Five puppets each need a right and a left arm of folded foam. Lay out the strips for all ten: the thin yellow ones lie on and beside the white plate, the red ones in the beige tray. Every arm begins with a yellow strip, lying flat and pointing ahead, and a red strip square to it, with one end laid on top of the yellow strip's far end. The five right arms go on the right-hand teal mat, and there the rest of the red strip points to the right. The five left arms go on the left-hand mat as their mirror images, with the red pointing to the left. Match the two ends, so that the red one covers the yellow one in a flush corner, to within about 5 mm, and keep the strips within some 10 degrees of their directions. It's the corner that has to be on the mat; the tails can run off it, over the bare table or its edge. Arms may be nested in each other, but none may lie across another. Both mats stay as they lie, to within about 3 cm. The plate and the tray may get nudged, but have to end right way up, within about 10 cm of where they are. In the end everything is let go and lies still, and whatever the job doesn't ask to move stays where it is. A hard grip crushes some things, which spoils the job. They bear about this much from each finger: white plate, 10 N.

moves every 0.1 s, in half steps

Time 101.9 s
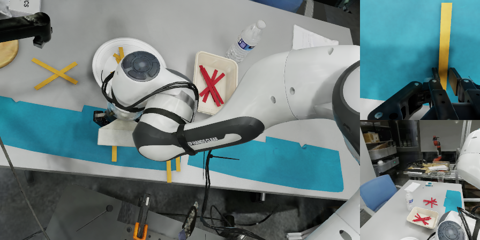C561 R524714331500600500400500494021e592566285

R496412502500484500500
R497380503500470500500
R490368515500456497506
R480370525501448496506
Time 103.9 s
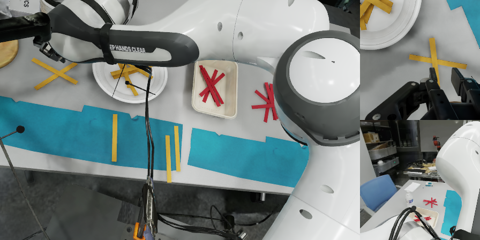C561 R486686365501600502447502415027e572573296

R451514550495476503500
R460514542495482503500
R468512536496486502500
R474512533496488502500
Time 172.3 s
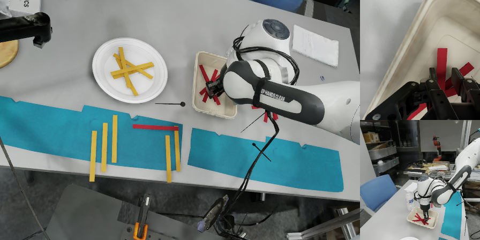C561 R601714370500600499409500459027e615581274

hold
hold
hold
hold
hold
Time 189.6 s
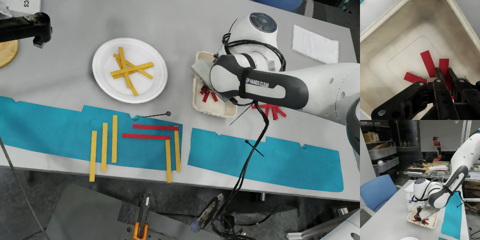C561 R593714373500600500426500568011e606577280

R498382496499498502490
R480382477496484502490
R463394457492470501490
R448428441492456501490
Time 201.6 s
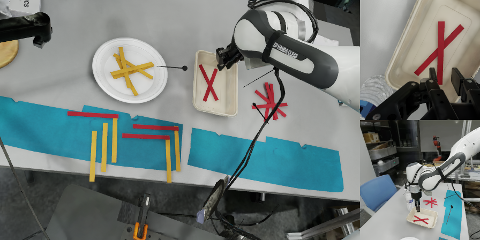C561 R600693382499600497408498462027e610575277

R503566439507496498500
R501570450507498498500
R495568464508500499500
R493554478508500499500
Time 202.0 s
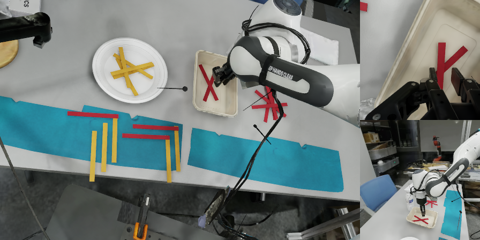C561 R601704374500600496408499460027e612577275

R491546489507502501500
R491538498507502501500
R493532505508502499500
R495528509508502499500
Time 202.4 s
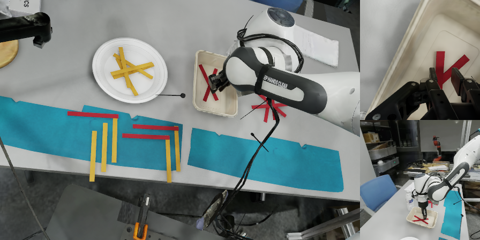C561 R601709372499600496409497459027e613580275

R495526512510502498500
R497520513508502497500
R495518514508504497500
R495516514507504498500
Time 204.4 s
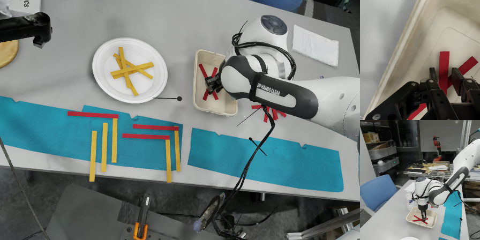C561 R601715374500600500408500461027e613584276

R497502495
R497502495
R497502495
R497502495
R497502495
R497502495
R497502495
R497502495499500502473
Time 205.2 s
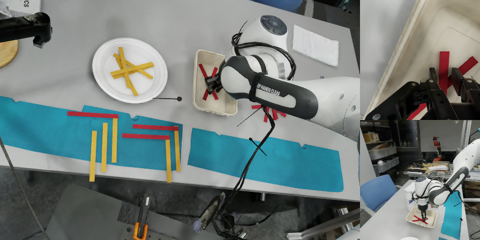C561 R601715374500600500408500461026e613584276

R498502496499500502473
R498502496499500502476
R505504497500500500486
R508502497500500500489
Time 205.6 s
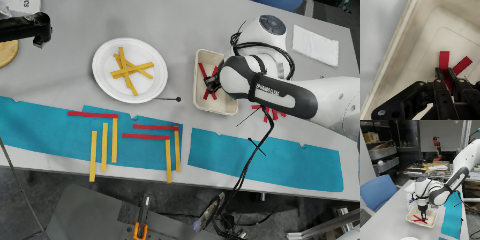C561 R599715374500600500408500460011e613583276

R508502497500500500489
R508502497500500500489
R508502497
R508502497
R508502497
R508502497
R508502497
R508502497
R508502497
R508502497
R508502497
R508502497
R508482497
R508460497
R507418495
R505376494
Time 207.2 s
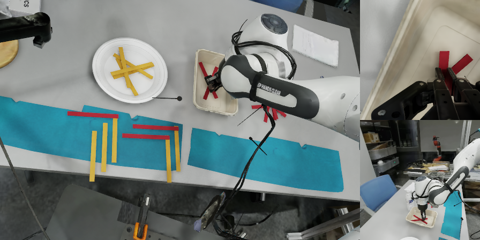C561 R600712375500600502408500461011e614582275

R480370480497492500490
R458380460494484498490
R435414441491474498490
R422444432491468498490
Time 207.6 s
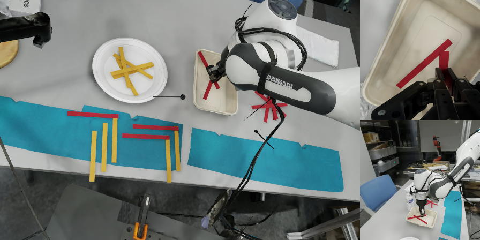C561 R595699375499600504410501457011e613573272

R420464430490466499490
R425472434491464498490
R429474441494464498490
R433472446498462496490
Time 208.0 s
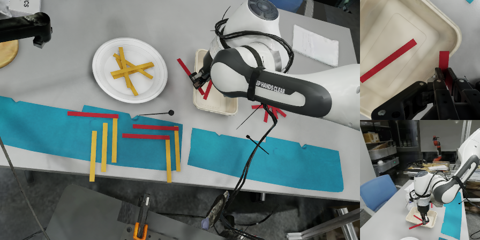C561 R579698366498600500419498442011e612568271

R433472452498462496490
R433470455501462496490
R433470458501462496490
R432470459501462496490
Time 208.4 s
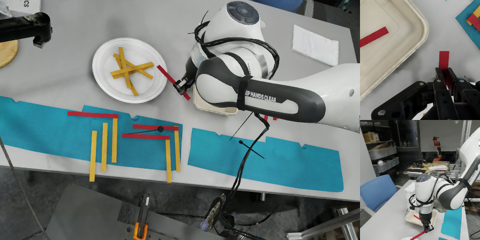C561 R566698359498600499429498429011e610566271

R432472459501460496490
R431472464502460494490
R431474464502460494490
R431474466502462494490
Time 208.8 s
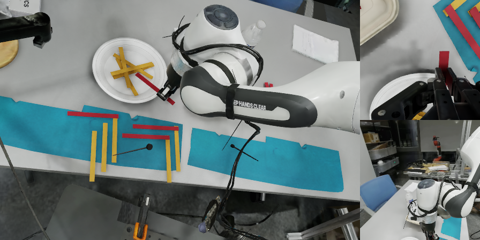C561 R553698353497600499442497418011e608565272

R433474468502462494490
R434474469502462494490
R433474471502462494490
R433474471504462493490
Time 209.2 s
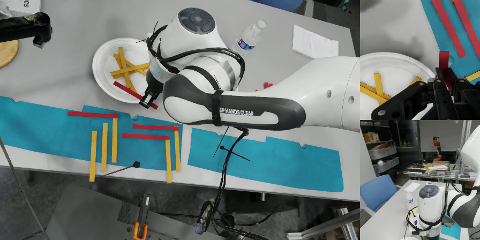C561 R541698346497600498457497410011e605564274

R434474472504460493490
R434474472504460493490
R433474473504460493490
R435476475504462493490
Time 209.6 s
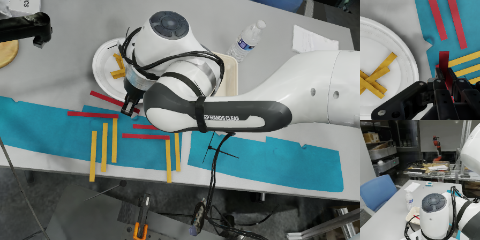C561 R528697340497600498473497404011e601563277

R436480476504462493490
R436486476504462493490
R442502478504462493490
R442516481502462494490
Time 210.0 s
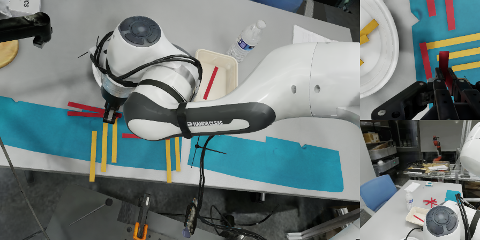C561 R516698335498600499489499401011e596564281

R457538489502466494490
R470550495501470496490
R482548505501478498490
R490544518502484501490
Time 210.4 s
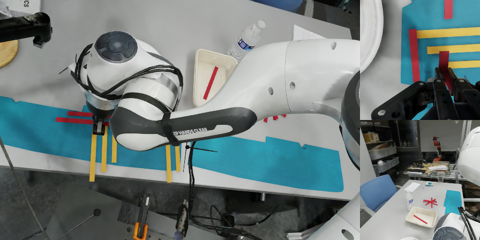C561 R511704330501600499501499400011e592567286

R495536524502490501490
R498530527503492500490
R495524527503494500490
R493518526503494500490
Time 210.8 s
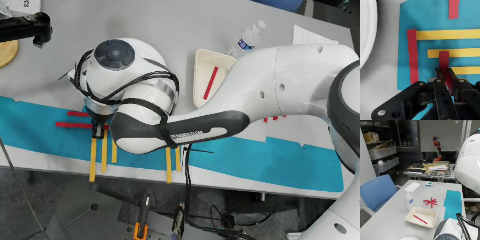C561 R511711330500600498503498400011e592572288

R493510526503494500490
R496508526
R498508527
R499510526
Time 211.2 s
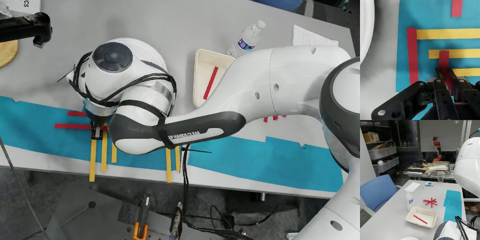C561 R510714330500600498504498400011e591574289

R499508526
R497504524
R497498524
R497496524
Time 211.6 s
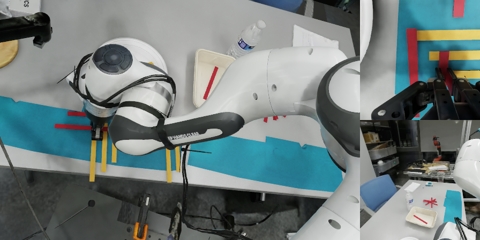C561 R510715330500600498505498400011e591575290

R497496524
R497496524
R499496523
R498496517
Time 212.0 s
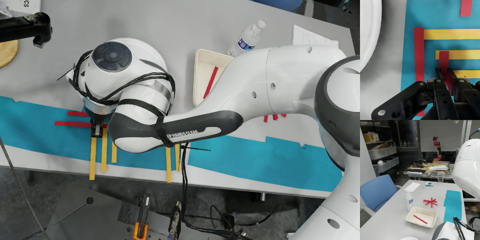C561 R510715332500600499505499400011e591575290

R501498508
hold
R501498496
R501498496
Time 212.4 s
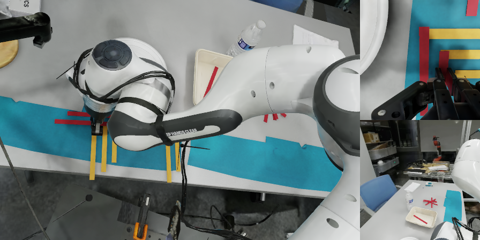C561 R510715333500600500506500400011e590576290

R503498497
R503498497
R503498497
R503498497
R503498497
R503498497
R503498497
R503498497500502500514
R503496497500502500510
R501496496500502500510
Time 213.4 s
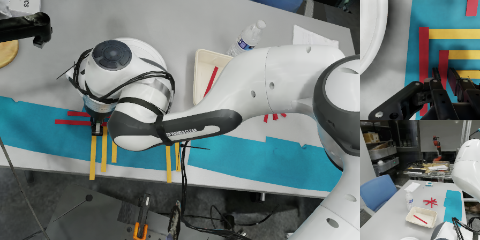C561 R510715333500600500506500400021e591576290

R503496497
R503474497
R503452500
R507418501500514500500
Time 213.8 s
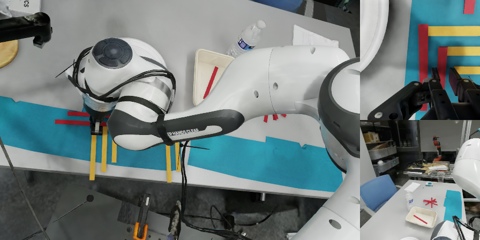C561 R509712333499600500505500400021e592574289

R513390501500526497500
R532380506501540496506
R546382511501550493506
R568402520501554493505
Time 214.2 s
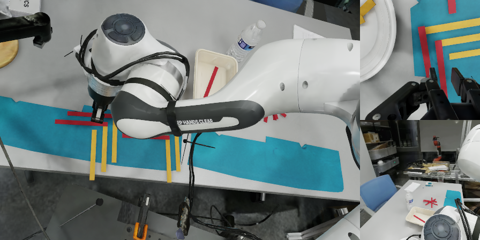C561 R511696336498600499486499401027e596565283

R583420527500556494500
R590446534501554496500
R592464538500554497500
R591478539500554497500
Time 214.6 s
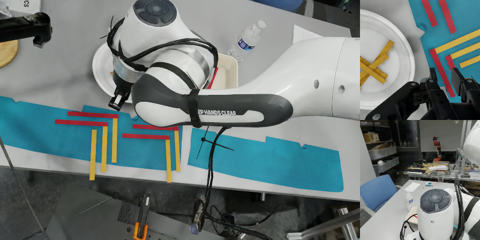C561 R524688341500600499461499408027e599558275

R585486542500552500500
R583490548501552498500
R583494554501552498500
R583496557501552498500
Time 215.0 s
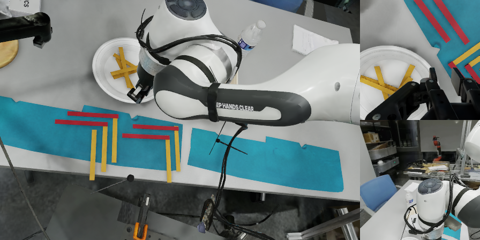C561 R537687346500600499439499421027e603557271

R585494558501552498500
R585494558501552498500
R586494559503552500500
R586494559501554498500
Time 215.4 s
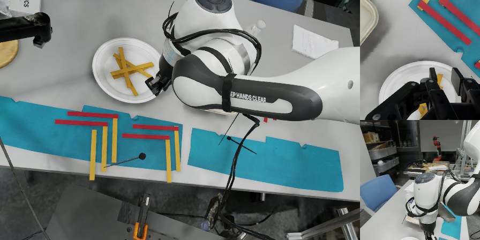C561 R550687353500600499421499438027e605557270

R588494558501554498500
R586494559501552498500
R586496559501552498500
R586496557501552498500
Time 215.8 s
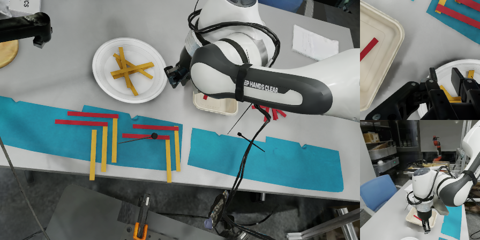C561 R563687360500600499408499460027e606558269

R586498557501552498500
R586498557500552500500
R586500557500552500500
R585502558499554502500
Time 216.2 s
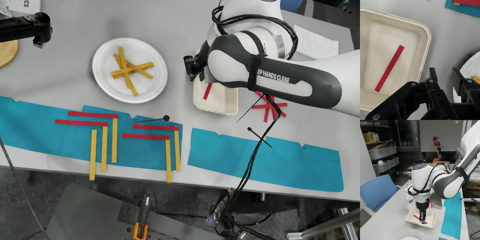C561 R576686366501600500401501484027e607559269

R582506558499554502500
R581508560499552502500
R579510561499552502500
R576510561499550502500
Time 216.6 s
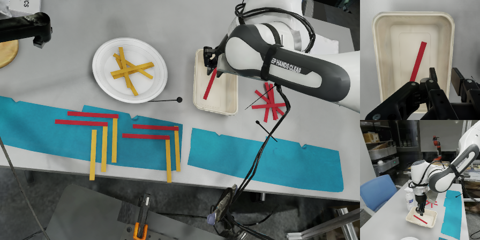C561 R590685373500600500400500509027e609562270

R568510559500546500500
R553510552500538500500
R543510545500530500500
R535508539497522500500
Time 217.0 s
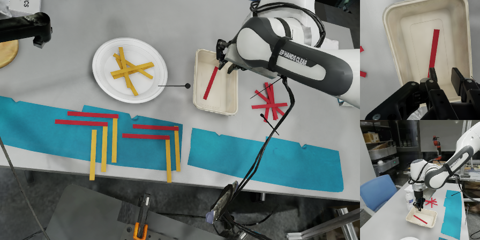C561 R598686378500600501403500526027e609565272

R531508535497518500500
R526508531497514500500
R523508528498512499500
R517508523498510499500
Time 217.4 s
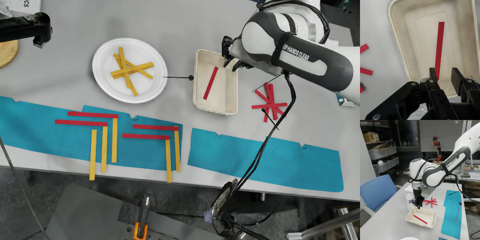C561 R602686381500600500405500531027e610568273

R516508522498508499500
R516508522498508499500
R518508521498506499500
R515508519497506500500
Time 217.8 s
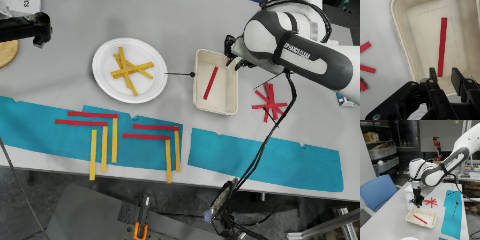C561 R604686382500600500406500533027e610569273

R511508518
R505508515
R504508514
R502506513
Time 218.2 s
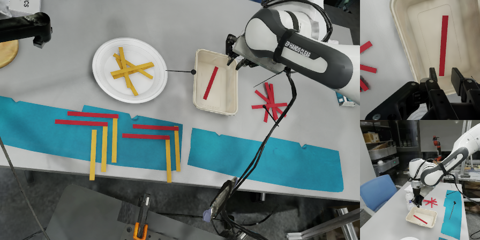C561 R605686382500600500406500534027e609569274

R502506513
R502506510
R502504507
R502502504
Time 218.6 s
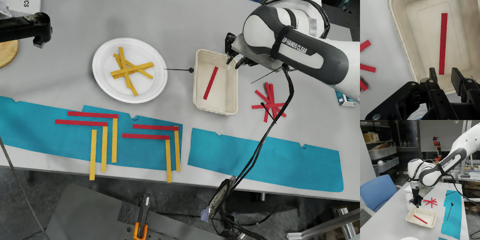C561 R605687384500600499406500535027e608570276

hold
hold
hold
hold
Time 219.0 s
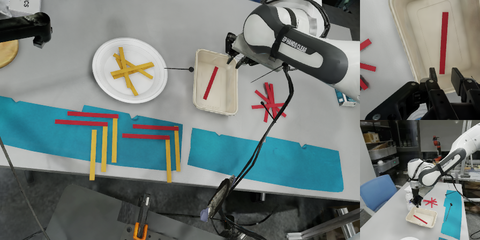C561 R606687384500600499406500535027e608571276

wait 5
R490520494
R481538491
R474564488
R470582489
R473592498505502497500
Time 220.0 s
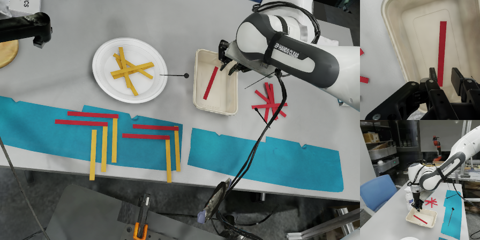C561 R602695381498600496406499534027e608574277

R478590504507504495500
R485570508508504497500
R492558512508504497500
R500546516508504497500
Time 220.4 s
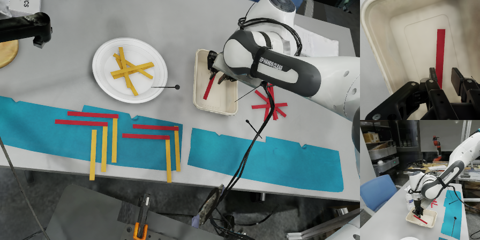C561 R599706379498600496406499534027e608579280

R505540518507502495500
R504536520508502494500
R503532521508502494500
R502524523507502495500
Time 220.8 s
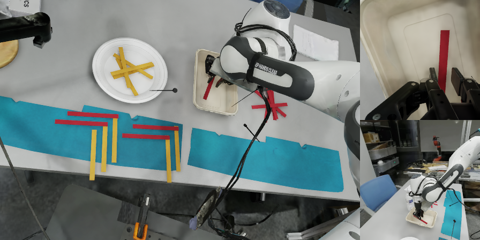C561 R599711379498600496406499534027e608582281

R501522520507504495500
R503520521507504495500
R503516518507502495500
R503514518508502497500
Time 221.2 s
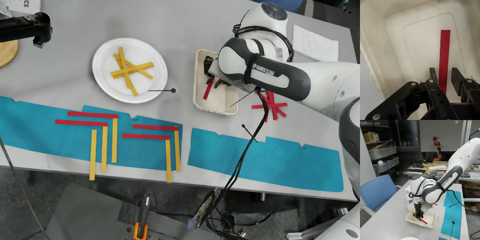C561 R599713379498600496406499534027e608584281

R503512518508502497500
R503512518507502495500
R503510518507502495500
R503510518508502494500
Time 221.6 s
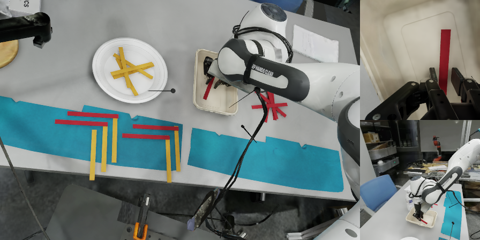C561 R599714380498600496406499534027e608584282

R501510517508502494500
R502510515507502495500
R502510515507502495500
R502508515507502495500
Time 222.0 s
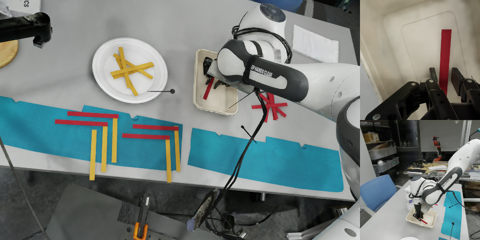C561 R599714380498600496406499534027e608585282

R501508517507502495500
R501506517507502495500
R501506517507502495500
R501506514505502497500
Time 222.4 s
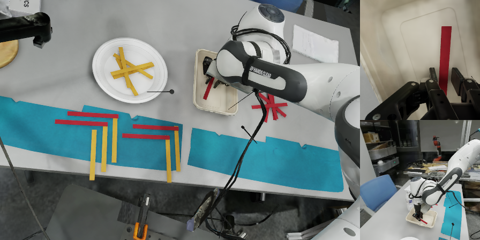C561 R599715381499600498406500535027e608585282

R501504508
R500502506
hold
hold
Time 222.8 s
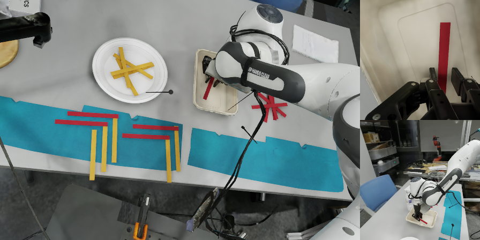C561 R599715382500600499406500535027e607586282

hold
hold
R501502498500500500473
R503502500500500500473
R501502498500500500476
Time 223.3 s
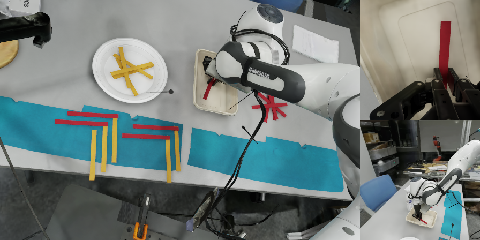C561 R600715382500600500406500535013e607586282

R498502499500500500486
R498502499500500500489
R498502499500500500489
R498502499500500500489
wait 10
R498480499
R498458499
R497412497
R497368495
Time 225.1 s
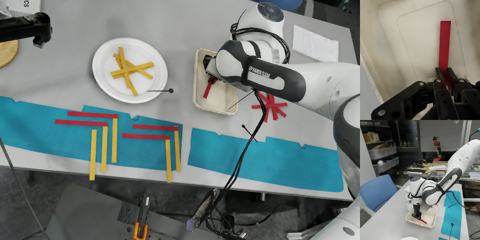C561 R599712384500600501406500535012e607584282

R476362476499490502490
R456376451494480500490
R458412442492480501490
R444444430490472499490
